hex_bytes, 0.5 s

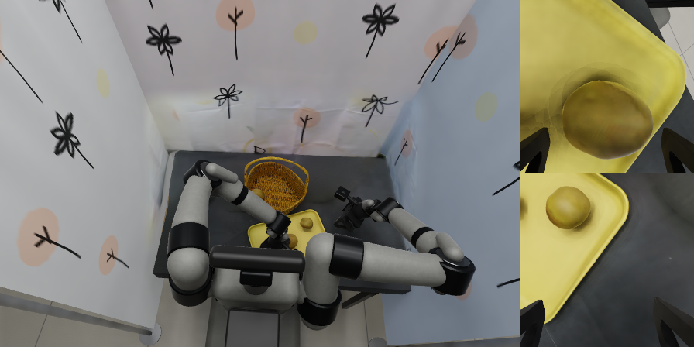R 329 1076 447, -44 89 12, 57 17 80, 75. L 65 1157 325, -17 95 -27, -62 -32 -72, 75. Camera 1197, 2 86 51, 100 -2 0

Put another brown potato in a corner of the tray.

CF75C4A8160D6B6A0F2BE68E9222CC8FD86967637A
